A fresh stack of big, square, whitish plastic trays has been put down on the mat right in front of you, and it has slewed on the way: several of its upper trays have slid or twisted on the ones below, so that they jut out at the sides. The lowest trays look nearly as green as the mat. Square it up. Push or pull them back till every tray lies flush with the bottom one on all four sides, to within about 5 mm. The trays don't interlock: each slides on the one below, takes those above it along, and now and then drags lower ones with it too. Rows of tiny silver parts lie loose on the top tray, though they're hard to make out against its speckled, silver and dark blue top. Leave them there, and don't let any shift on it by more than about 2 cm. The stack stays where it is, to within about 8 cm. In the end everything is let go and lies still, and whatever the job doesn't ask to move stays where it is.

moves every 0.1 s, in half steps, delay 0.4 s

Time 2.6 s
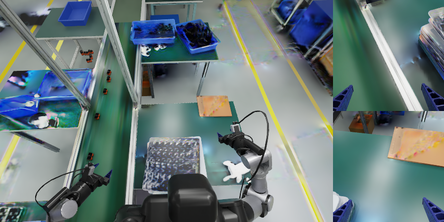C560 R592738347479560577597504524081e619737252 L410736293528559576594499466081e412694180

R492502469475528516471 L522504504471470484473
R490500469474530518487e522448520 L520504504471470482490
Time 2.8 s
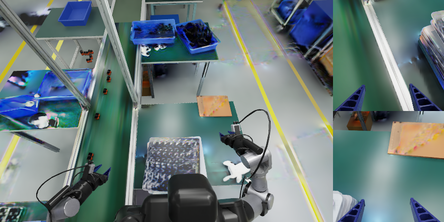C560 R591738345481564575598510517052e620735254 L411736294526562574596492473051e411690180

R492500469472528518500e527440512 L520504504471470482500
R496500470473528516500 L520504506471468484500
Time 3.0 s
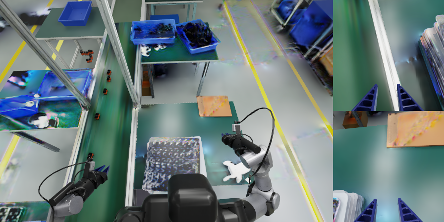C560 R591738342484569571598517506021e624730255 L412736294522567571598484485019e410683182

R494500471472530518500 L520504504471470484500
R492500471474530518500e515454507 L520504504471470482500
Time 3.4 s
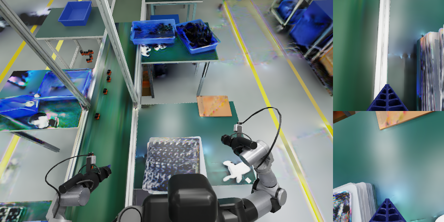C560 R589738336488580559594529480000e627721259 L417737296517578561594469514000e408669191

R494502469472530520500 L518502505473468482500
R494500471474530520500e512460495 L518502505471468482500e472510554
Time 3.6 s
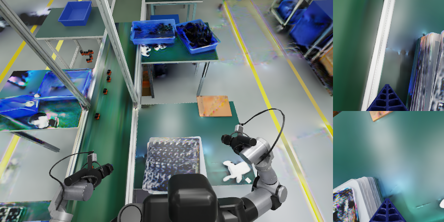C560 R588739333488584552588533467000e628718261 L419738296516583554590465528000e406664196

R494500469474530518500e517452485 L517500507471468482500e468522554
R499504468473530516500 L517498509475470482500
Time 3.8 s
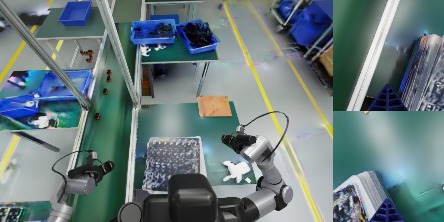C560 R587739329488588545582535454000e630713261 L421738296515587547583462542000e405662202

R495504467472530520500 L519498510474468480500
R494500469472530520500e511468485 L519500508474468480500
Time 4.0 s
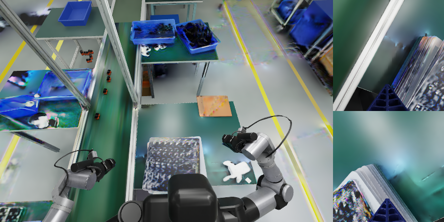C560 R586739326485591538573536442000e630710262 L423738296516590539574462556000e403661207

R494500469472530520500e516458477 L517502507473468482500e480524549
R496504470472532518500 L518502505471466482500e480528547
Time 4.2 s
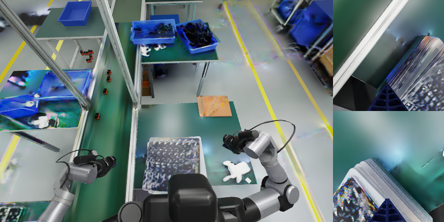C560 R586739323483594531564534431000e632706261 L425739297519593532564464568000e399663213

R494504469472530518500 L519500510474468480500
R494500469472530518500e510474475 L519500508474468480500
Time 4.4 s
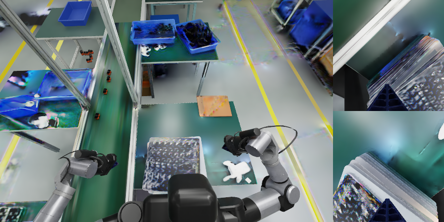C560 R585739319479595523553531421000e632705260 L427739298522594525552467578000e398664218

R494500469472532520500e513466467 L518502505472466480500
R497504468472532518500 L518502505472466480500
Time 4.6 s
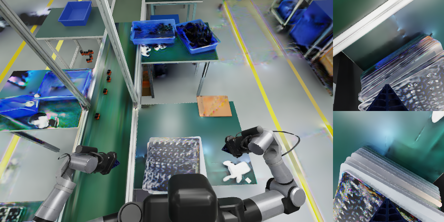C560 R584739316474595516542526413000e634701258 L429739298526595518540472587000e396666223

R496502474477526516500 L514504505475472484500
R496500480481520513500e506478474 L512504503481478486500
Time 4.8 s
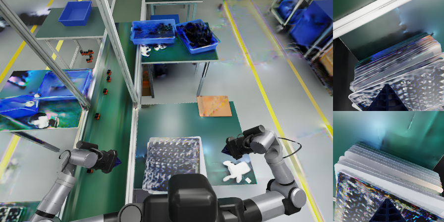C560 R583739313469594510531520407000e634700256 L431739299531594513527478594000e395668228

R497500486487514509500e506470476 L508502503487484491500
R503504488492512505500 L504502502490488495500
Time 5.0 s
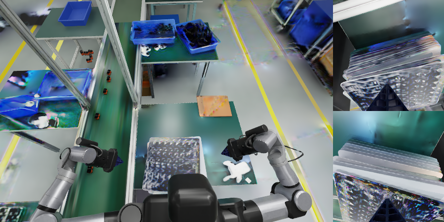C560 R582739310463593504518512402000e635697253 L434739299537593507514487598000e394668231

R500502494496506504500 L502502500494494498500
Re500492498
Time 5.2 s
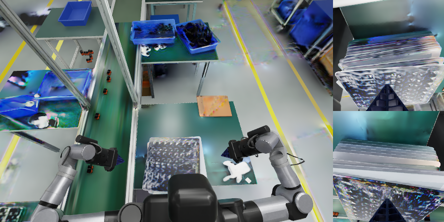C560 R581739307458591501510505401000e636697251 L435739300542591504504494600000e394669234

hold
hold
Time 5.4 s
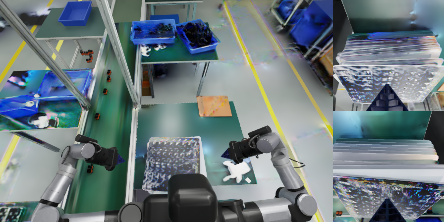C560 R581740306456590499505501400000e636694249 L436739300544590502499498600000e394670235

hold
hold
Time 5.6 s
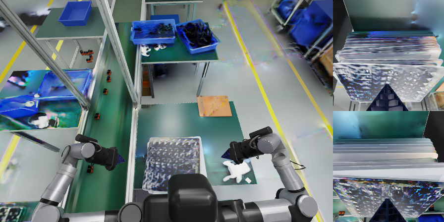C560 R581740305455589499503500400000e637694248 L436739300545589502497499600000e394670235

hold
R496510496498502498500 L504512502500502502500
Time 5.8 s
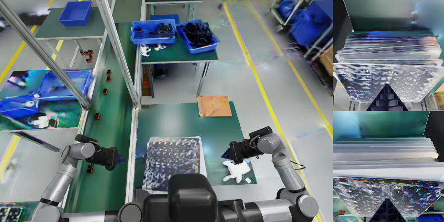C560 R581740305455589499503500400000e637694248 L436739300545589502497500600000e394670235

R493522493498502496500 L507522507
R487542487501504492500 L515540513500504506500
R481554484501506490500 L519554516501506510500
R468564479499506490500e501502488 L531566517501508512500
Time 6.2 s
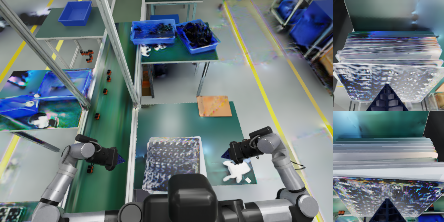C560 R581740305455589499503500400000e637694248 L436740300545589501497500600000e394670236

R462572479499506488500e500498496 L539572519501508514500
R454572476499506486500 L551570518499510512500
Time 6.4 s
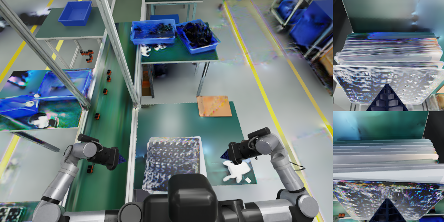C560 R580743305457590499501500400000e637694247 L437742301543590501498500600000e394671238

R443564479499506486500 L557564515499510512500
R439546487499504488500 L559548509501510512500
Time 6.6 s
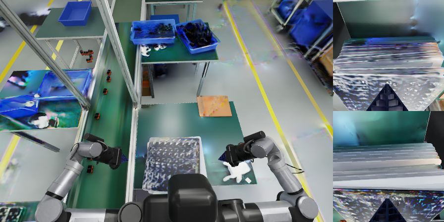C560 R578749303460592501498500400000e637695246 L439748303540592501500499600000e394672241

R441532491499504490500 L562532503501510510500
R450516498501502492500 L548516500502506506500
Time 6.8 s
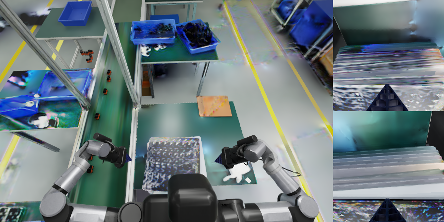C560 R574756301464593502495500400000e637695246 L443756306535594500503500600000e394674247

R460506499 L536506499502506504500e514494527
R478500502 L518502499e509490515
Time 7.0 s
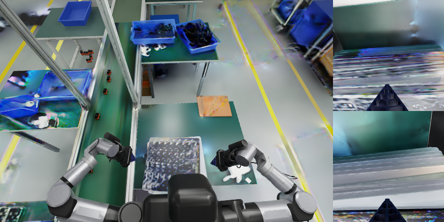C560 R569762300469595502492499400000e636696249 L449762307530595498505500600000e395677253

R492500501 L508500501
hold
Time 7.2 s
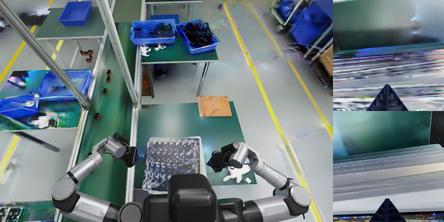C560 R563765299473596502489499401000e635698254 L455765307527596497508501600000e397679258

hold
hold
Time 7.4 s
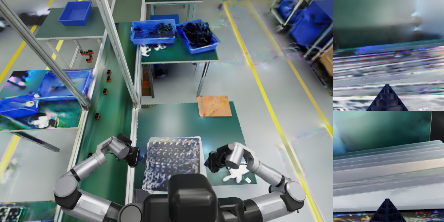C560 R560766299474596502490499401000e634701257 L458766307526597497509500600000e398678260

R486500503 L514500501
R474502504 L526502498
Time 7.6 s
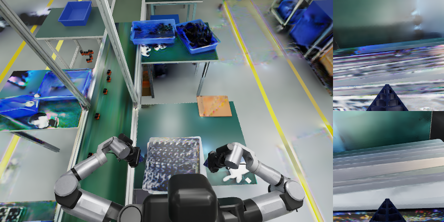C560 R560766299474596502490499401000e634701258 L458766307526597497510501600000e398678261

R464500503 L536500497
R461498505 L536498497
R474494504 L526496498
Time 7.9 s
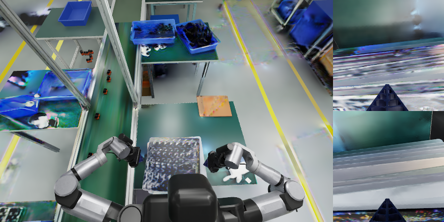C560 R559766299474597502490500401000e633702258 L458766307526597497510500600000e399678261

R486494503 L514494501
R490492503 L516492497500500498500
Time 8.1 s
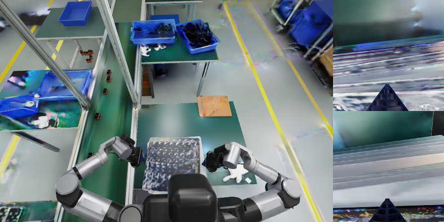C560 R556766300474597502489499401000e632704261 L461766307526597497509500600000e399678263

R494494504502498502500 L518492495500498498500
R500494506502494502500 L523494490500496498500
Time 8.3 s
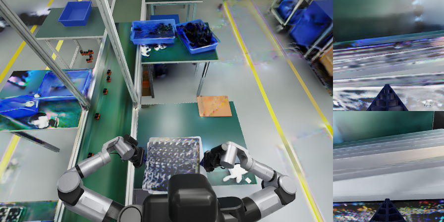C560 R553766300474597502490500401000e630706264 L464766306525597497509500600000e400678264

R503494508502494504500 L525496488
R505494510500494504500 L529496486502496496500
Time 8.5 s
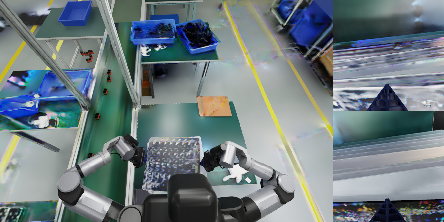C560 R553766300476597502490499401000e630706265 L464766306524597497509500600000e400678264

R507494511500492504500 L531496484502492496500
R509494511500492504500 L534494483500494496500
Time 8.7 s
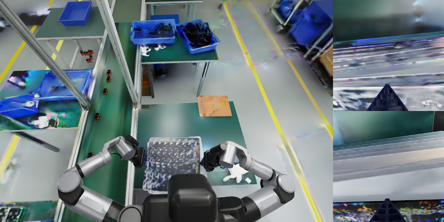C560 R554766301476597502491500400000e630706265 L465766306524597498507501600000e400678265

R509494509500492504500 L534494483500494496500
R507496509500492504500 L531496484502494496500
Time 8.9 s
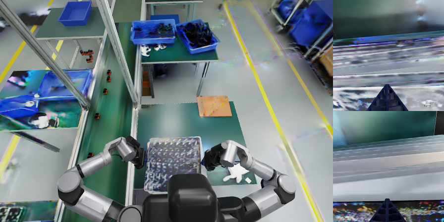C560 R555766302476597502493500400000e630705265 L466766305524597498505501600000e400678264

R507496509500492504500 L531496484502496496500
R504496506500494504500 L527496488502496496500
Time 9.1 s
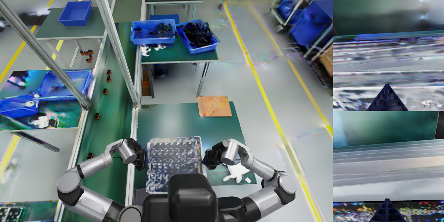C560 R557766303476597501496500400000e630705264 L468766303524597499502501600000e400677264

R500494504 L525496492
R496496500 L518496495
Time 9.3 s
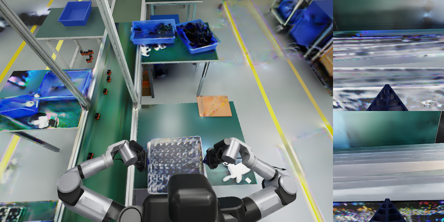C560 R559766304476597500499500400000e631705264 L470766301524597500499501600000e400677264

R492496499 L516494499
R490496499 L514494501
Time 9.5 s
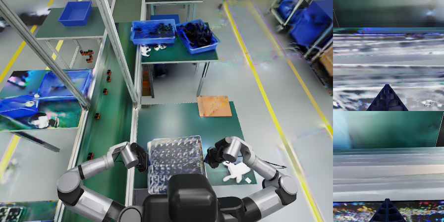C560 R561766305476597499502500400000e631704264 L472766300524597500496500600000e401677264

R490494499 L512496501
R490494499 L512496501
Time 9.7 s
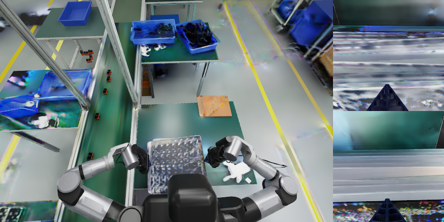C560 R562766305476597499503500400000e631704263 L472766299524597501496500600000e401677265

R490494499 L512496501
R490496499 L512496501
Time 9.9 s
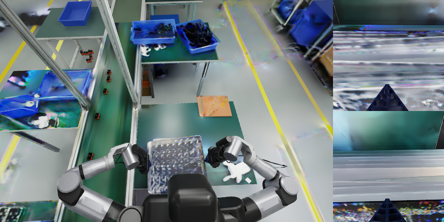C560 R562766305476597499502500400000e631704263 L473766299524597501496500600000e401677265

R488496499 L512496501
R488496499 L512496501
R490496499 L512496501
R490496499 L512496501
R490496499 L512496501
R488496497 L512496501
R490496497 L514496499
R490496495 L514496499
R492498495 L512498499
R494500498 L508502501
R508502499 L492502499
R520500502 L478502498
R522506502 L478506498498498498500
